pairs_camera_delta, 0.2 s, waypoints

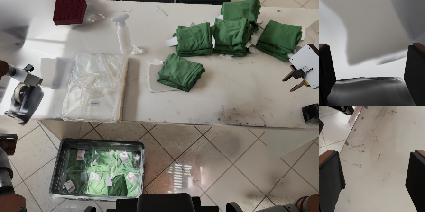R 513 -87 958, -41 55 73, -40 -82 40, 42. L -578 -125 1134, 16 10 98, 90 40 -18, 46. Camera 1033, 1 -44 -90

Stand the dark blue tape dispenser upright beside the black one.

R: grip=+1 | L: position x=-5 y=+13 z=-8 rotation rx=-0.2 ry=-0.1 rz=+0.3 grip=+1
